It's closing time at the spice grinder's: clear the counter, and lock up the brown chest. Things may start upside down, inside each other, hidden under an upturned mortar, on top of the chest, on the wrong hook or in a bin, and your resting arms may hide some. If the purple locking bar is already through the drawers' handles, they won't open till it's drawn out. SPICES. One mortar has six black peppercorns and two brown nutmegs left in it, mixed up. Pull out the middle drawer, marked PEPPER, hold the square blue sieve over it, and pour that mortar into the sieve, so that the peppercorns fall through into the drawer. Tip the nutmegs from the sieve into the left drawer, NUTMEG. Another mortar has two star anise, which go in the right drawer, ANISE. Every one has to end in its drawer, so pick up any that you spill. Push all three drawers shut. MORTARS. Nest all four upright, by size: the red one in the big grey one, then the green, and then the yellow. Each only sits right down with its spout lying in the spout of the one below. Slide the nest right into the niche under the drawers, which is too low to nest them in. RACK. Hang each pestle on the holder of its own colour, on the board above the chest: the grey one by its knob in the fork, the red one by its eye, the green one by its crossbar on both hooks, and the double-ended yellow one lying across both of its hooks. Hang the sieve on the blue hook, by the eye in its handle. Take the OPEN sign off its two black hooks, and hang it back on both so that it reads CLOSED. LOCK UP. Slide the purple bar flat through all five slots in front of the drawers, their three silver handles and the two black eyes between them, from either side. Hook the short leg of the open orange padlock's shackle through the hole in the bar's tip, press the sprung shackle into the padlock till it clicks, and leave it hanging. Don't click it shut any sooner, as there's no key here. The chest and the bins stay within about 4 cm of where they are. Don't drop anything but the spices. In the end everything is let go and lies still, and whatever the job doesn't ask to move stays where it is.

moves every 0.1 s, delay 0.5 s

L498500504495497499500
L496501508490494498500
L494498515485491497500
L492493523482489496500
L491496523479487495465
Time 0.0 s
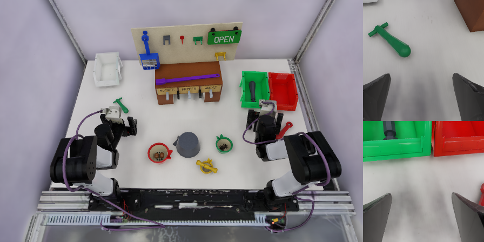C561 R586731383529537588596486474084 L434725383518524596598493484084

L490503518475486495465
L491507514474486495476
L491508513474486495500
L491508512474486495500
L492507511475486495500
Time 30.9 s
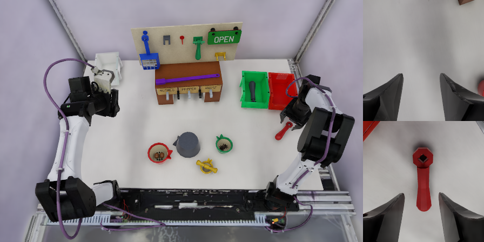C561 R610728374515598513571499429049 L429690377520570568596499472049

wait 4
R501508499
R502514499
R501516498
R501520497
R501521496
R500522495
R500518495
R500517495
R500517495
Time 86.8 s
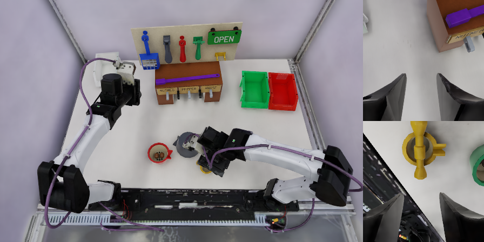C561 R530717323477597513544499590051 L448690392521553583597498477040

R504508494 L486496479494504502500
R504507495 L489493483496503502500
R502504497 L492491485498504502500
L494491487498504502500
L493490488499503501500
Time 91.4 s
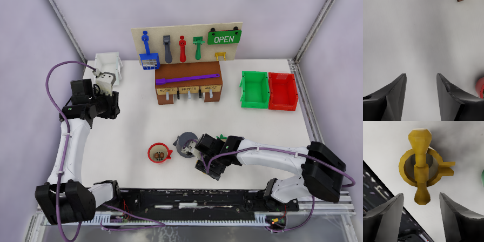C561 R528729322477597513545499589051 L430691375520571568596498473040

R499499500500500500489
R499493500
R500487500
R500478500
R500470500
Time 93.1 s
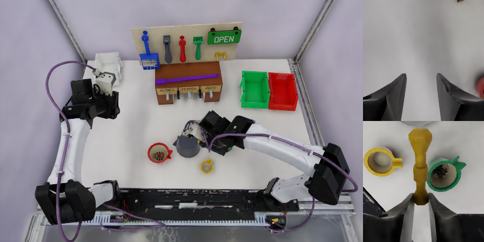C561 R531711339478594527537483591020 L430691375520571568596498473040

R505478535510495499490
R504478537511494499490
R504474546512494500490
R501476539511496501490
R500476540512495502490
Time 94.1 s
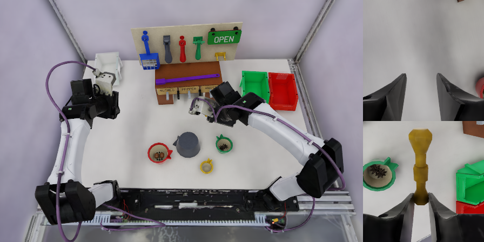C561 R539699366481588543525462589020 L430691375520571568596498473040

R500472549514494502490
R499475541512495503490
R499475541513495503490
R497474543514494503490
R499472550515494503490
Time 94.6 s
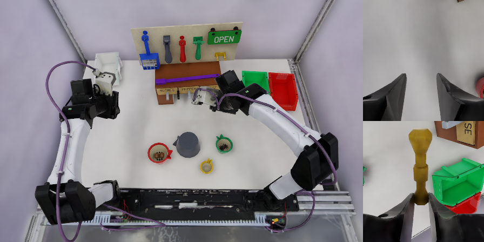C561 R542696378482585549521454586020 L430691375520571568596498473040

R498474542513495503490
R498474542514494503490
R497473543515493502490
R498471551517493502490
R498474543515495503490
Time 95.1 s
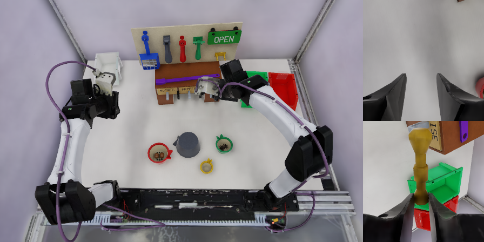C561 R544692393481580557514445582020 L430691375520571568596498473040

R499474544516494503490
R498472544517493502490
R497470547518493503490
R499470550519493502490
R499470550520493502490
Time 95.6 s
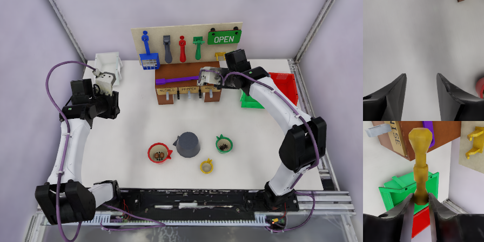C561 R546690408479574564509436577020 L430691375520571568596498473040

R498470548521492501490
R497470546521492501490
R495470534518494502490
R494469531517494503490
R494469528517494503490
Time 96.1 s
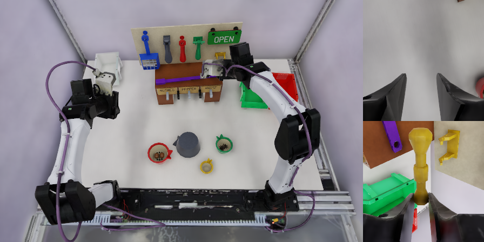C561 R549688422477567571504428569020 L430691375520571568596498473040

R495469524516495503490
R496477519513496503490
R495482513510497504490
R494487510508498504490
R495490508507498504490
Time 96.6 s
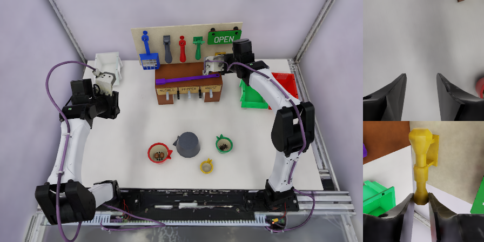C561 R550689433475559577498420560020 L430691375520571568596498473040

R496496506505498504490
R496500505504498503490
R496504504503499503490
R497504504503499503490
R497502504503499503490
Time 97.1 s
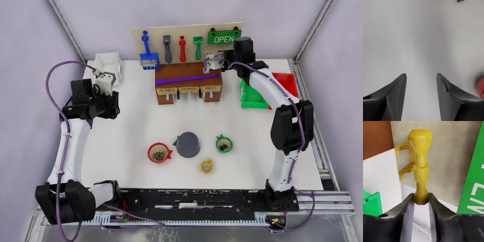C561 R550686438472551581496415552020 L430691375520571568596498473040

R497498504504499503490
R497495504504499503490
R497494504504499503490
R497494503503499503490
R497494503503499503490
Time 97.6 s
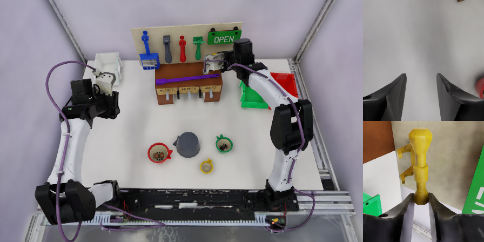C561 R549688438472551581496415552020 L430691375520571568596498473040

R498495502503499503490
R498497502502499503490
hold
R500497500
R500498500
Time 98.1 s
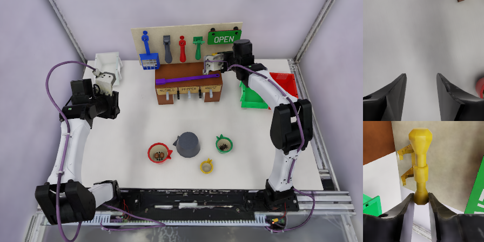C561 R549688439471550582496414551020 L430691375520571568596498473040

hold
hold
hold
R501504500
R502507500
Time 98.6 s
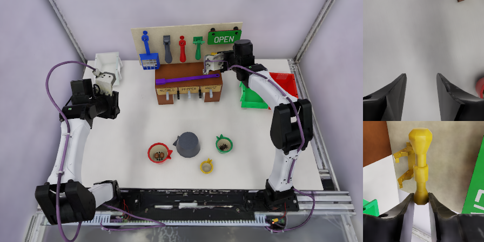C561 R549687440469547583497413549020 L430691375520571568596498473040

R502510500500500499490
R501508501
R501506501
R500506502
R501510502
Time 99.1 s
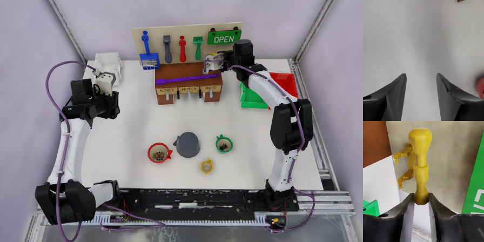C561 R548687440469547583498413549020 L430691375520571568596498473040

R501511502500499498490
R501509502
R500507502
R500506502
R499506502
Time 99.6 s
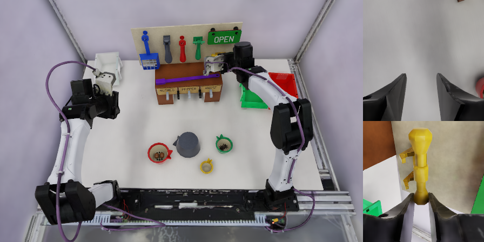C561 R549690439469547583498413549020 L430691375520571568596498473040

R499506502
R500505501
R500503500
hold
hold
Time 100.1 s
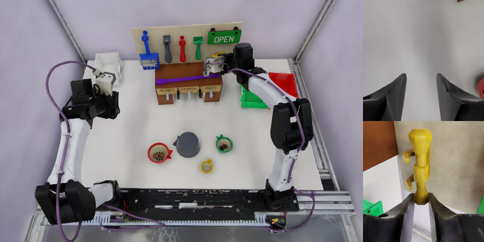C561 R549691440469546583499413548020 L430691375520571568596498473040

hold
R500499500500500500522 L511498505501497495500
R500499500500500501522 L521496510502495490500
R500499500500500501519 L533492517504492485500
L540491521505490482500
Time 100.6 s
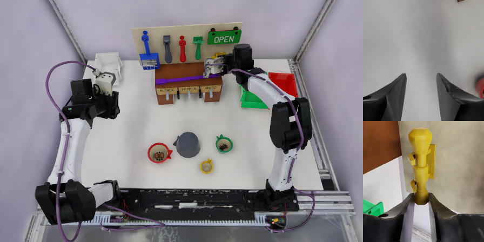C561 R549693440469547583497413549020 L430691375520571568596498473040

L536491520505490483500
L536491520505488482540
L536490521505487482540
L535490520505488483532
R500498498 L536488521505488482506
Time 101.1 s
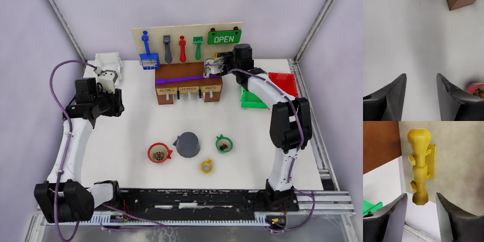C561 R549693440469547582496413549041 L436690377523568570597491476040

R501496496 L536487522506487481500
R501495495 L535487521506488482500
R501492493 L537487521506487482500
R501488492 L537486522506487481500
R502485491 L535485522506487482500
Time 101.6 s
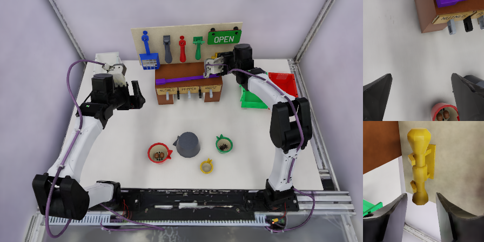C561 R549693440469547582496413549041 L451687383529560575595474484080

R503479485 L535483523507487482500
R504473478 L536480524508486481500
R505470476 L534477523508487482500
R506471473500504505500 L536473524509487480500
R507475472497507509500 L536468526510486479500
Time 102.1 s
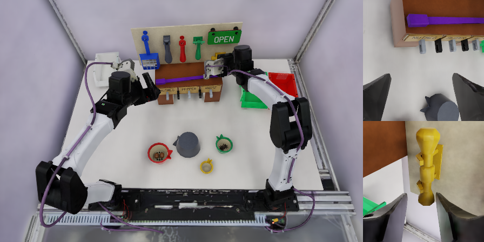C561 R549695439469549582496414550041 L467684390531550581589454494083

R507484472494509510500 L534464526511486480500
R510489470492511512500 L536462526512486479500
R512492468491513513500 L536462527511486478500
R513494469491513512500 L532464525511487480500
R513494468491514513500 L533464525510487479500
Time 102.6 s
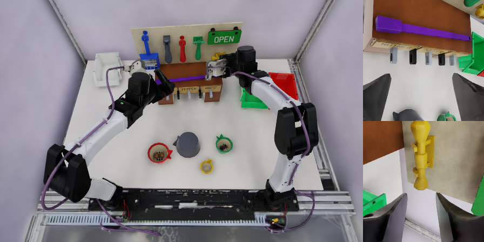C561 R551689434469547583498413549041 L481685395530543585579439503083

R515494468491515514500 L533464525510486478500
R514496470491514513500 L529465523510487480500
R516498468490514514500 L531466523510487479500
R519499467490515515500 L531467524510486478500
R518501470491514512500 L526468521509487480500
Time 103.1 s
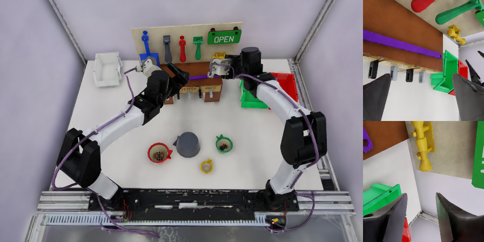C561 R553686425471549582515417554041 L496681403526532591565424508083

R519501468490515513500 L527469522509487478500
R519502467490515515500 L527470523509486477500
R517503471491513512500 L520471520508488480500
R519504468490515514500 L521474519508488480500
R518504466490515515500 L520475519508488480500
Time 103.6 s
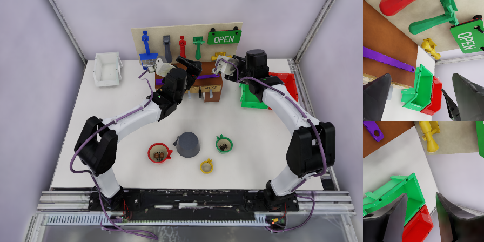C561 R557685416474552582535426558041 L509676411519521596547412509083

R521508460488517518500 L520472521508488479500
R524508457487518519500 L519477519507489481500
R522508457487518520500 L513482514506491484500
R519509457487517520500 L510481513505491485500
R518512457486516521500 L508483511505492487500
